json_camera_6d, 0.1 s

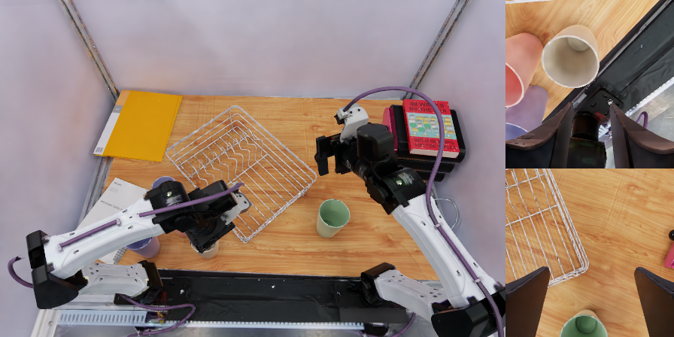R 210 -42 833, -28 -44 85, 94 -29 16, 84. L -120 176 808, 19 34 92, 60 70 -38, 33. Camera 974, -1 -52 -86
{"right": {"position": [0.210, -0.042, 0.833], "rotation": [-0.175, -0.847, -0.501, 0.943, -0.291, 0.162], "gripper": 0.084}, "left": {"position": [-0.120, 0.176, 0.808], "rotation": [0.776, -0.626, 0.070, 0.601, 0.703, -0.379], "gripper": 0.033}}

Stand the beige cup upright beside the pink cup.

{"done": true}
